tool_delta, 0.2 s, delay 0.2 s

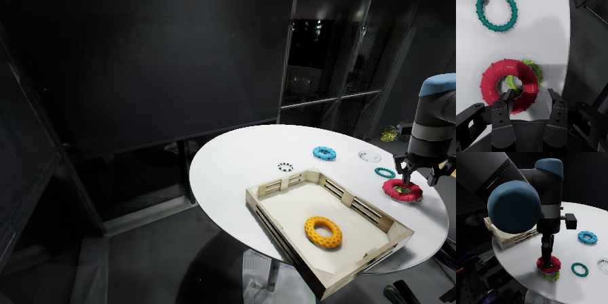R 573 357 440, 24 97 -2, 88 -23 -42, 44. Camera 430, -1 49 87, 100 2 0

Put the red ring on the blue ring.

R501499532500498500501
